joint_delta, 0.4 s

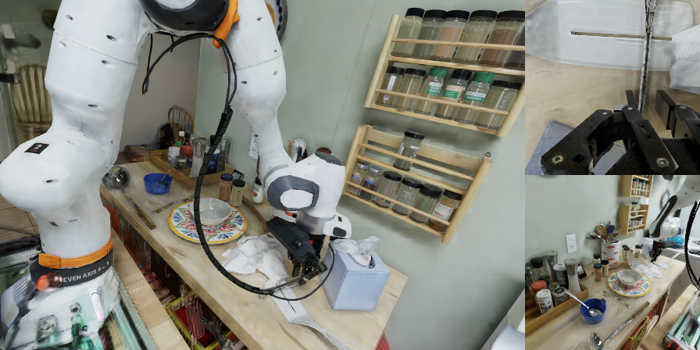R joints -32 14 1 -139 5 157 -24, 433 -258 31, 5 -1 -100, 20 98 0, 26. Camera -77 -514 521, 69 62 -37, 71 -68 18

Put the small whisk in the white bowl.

R499526502505502522498498
